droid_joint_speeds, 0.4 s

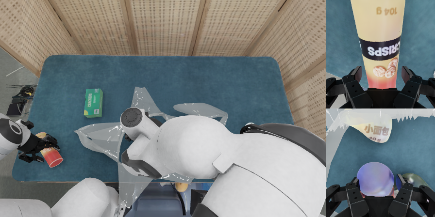R joints 44 19 7 -141 -6 159 -1, 295 119 34, -1 -1 -100, 20 -98 1, 61. L joints 53 12 2 -149 4 139 -37, 186 537 42, -25 -27 -93, 69 -72 2, 72. Camera 139 16 881, 35 2 -94, 8 -100 1

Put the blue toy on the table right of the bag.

[0.03, 0.00, -0.02, 0.00, 0.00, 0.01, 0.01, 0.91, 0.00, 0.00, 0.00, 0.00, 0.00, 0.00, 0.00, 0.15]
